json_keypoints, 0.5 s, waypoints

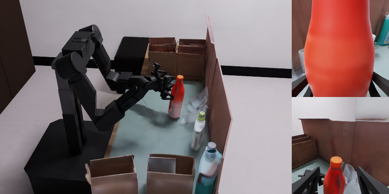R 516 -35 308, 77 63 0, 63 -77 1, 66. L 570 39 125, 83 -56 -10, -56 -83 1, 80. Camera 542 -1551 1193, -9 82 -56, 99 10 0
{"right": {"points": [423.0, -110.5, 308.1, 488.6, -1.2, 307.7, 543.2, -67.9, 308.8]}, "left": {"points": [470.6, 105.6, 136.2, 541.7, -2.8, 125.2, 597.7, 80.6, 123.9]}}

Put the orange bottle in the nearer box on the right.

{"right": {"points": [423.6, -106.8, 307.7, 487.7, 3.6, 307.8, 543.7, -63.5, 308.6]}, "left": {"points": [476.6, 92.5, 177.3, 557.7, -0.9, 178.8, 592.3, 48.6, 178.9]}}
